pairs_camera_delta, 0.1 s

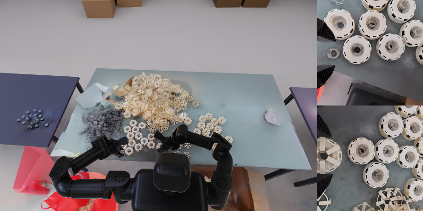R 13 326 1340, -36 33 87, 49 -72 48, 63. L -287 366 1316, 24 48 84, 30 79 -54, 41. Camera 1353, 0 -56 -83

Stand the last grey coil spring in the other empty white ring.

R: position x=+29 y=+0 z=-4 rotation rx=+0.1 ry=+0.0 rz=+0.0 grip=-11 | L: position x=+4 y=+10 z=+15 rotation rx=-0.1 ry=+0.0 rz=+0.0 grip=+1
